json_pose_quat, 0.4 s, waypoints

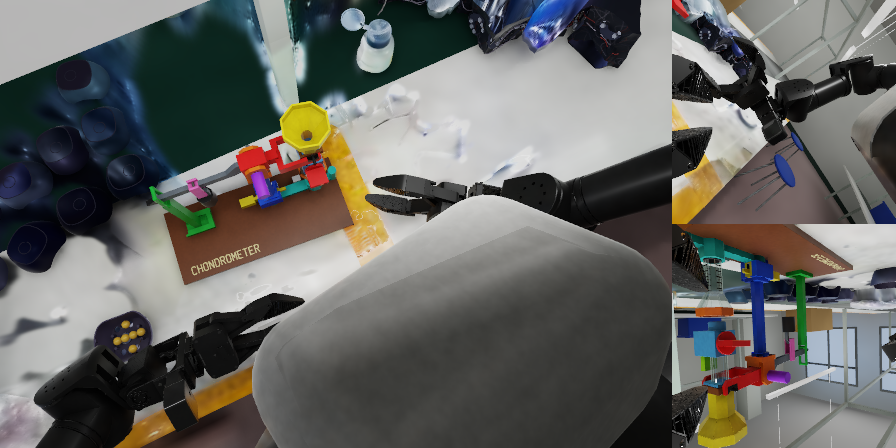R 323 -89 141, 50 86 8, -1 -8 100, 84. L 171 86 156, 4 -100 -7, -83 0 -55, 21. Camera 145 34 873, 19 -7 -98, -34 -94 0
{"right": {"position": [0.323, -0.089, 0.141], "rotation": [0.179, 0.187, 0.653, 0.712], "gripper": 0.084}, "left": {"position": [0.171, 0.086, 0.156], "rotation": [0.309, 0.359, -0.637, 0.608], "gripper": 0.021}}

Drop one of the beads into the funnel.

{"left": {"position": [0.166, 0.155, 0.140], "rotation": [0.280, 0.165, -0.843, 0.429]}}
